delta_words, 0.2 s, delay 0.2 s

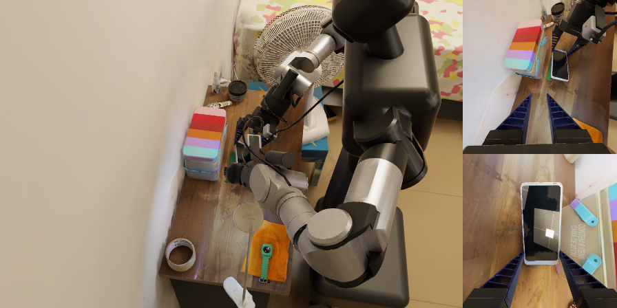R 42 1156 845, -50 74 -44, -85 -52 7, 72. L 11 1018 654, -31 72 62, 94 31 12, 33. Camera 1194, 0 82 58, 100 0 0

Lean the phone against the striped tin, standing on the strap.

R left 23 up 15 near 23 tipaway 1 cw 4 tipleft 14 close 13 L right 0 tipaway 0 open 1
